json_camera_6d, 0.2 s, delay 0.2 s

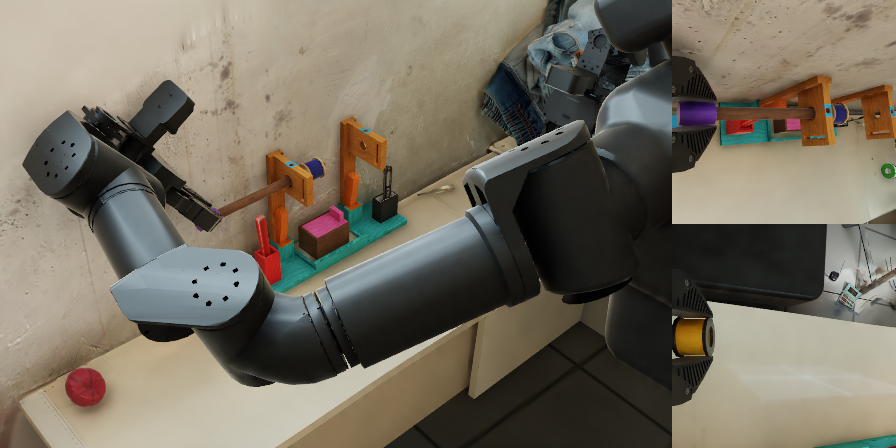R 321 -43 1350, -31 89 33, -70 -45 55, 36. L -180 -13 1185, 37 32 87, 65 58 -49, 23. Camera 904, 0 -79 -61
{"right": {"position": [0.321, -0.043, 1.350], "rotation": [-0.638, 0.059, -0.768, -0.703, -0.451, 0.550], "gripper": 0.036}, "left": {"position": [-0.180, -0.013, 1.185], "rotation": [0.664, -0.748, -0.013, 0.648, 0.583, -0.490], "gripper": 0.023}}

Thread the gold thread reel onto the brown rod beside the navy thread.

{"right": {"position": [0.289, -0.045, 1.310], "rotation": [-0.600, -0.025, -0.799, -0.676, -0.518, 0.524], "gripper": 0.016}, "left": {"position": [-0.181, -0.014, 1.185], "rotation": [0.663, -0.749, -0.014, 0.648, 0.583, -0.490], "gripper": 0.002}}
